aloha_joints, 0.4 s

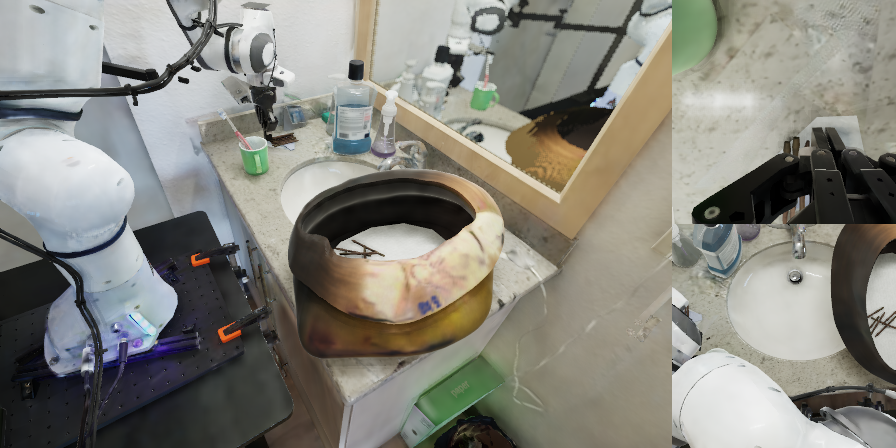R joints 30 29 12 -111 -8 139 46, 457 416 32, -3 0 -100, 1 100 0, 4. Camera 128 -498 565, 40 60 -69, 85 -52 3
[0.525, 0.514, 0.215, -1.942, -0.143, 2.418, 0.811, 0.05]

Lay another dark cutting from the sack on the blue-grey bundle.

[0.538, 0.519, 0.205, -1.942, -0.156, 2.430, 0.841, 0.00]
